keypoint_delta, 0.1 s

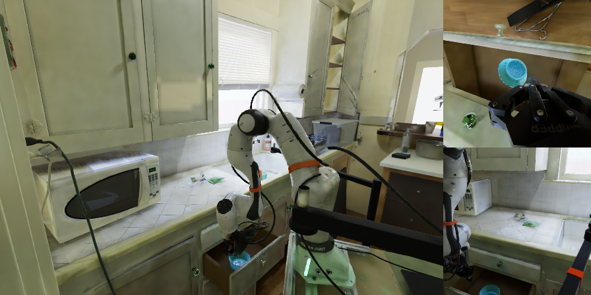R 66 783 944, 16 94 31, -64 34 -70, 0. Camera 581, 0 24 97, 100 0 0

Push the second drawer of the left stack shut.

R539475415542455552540471553
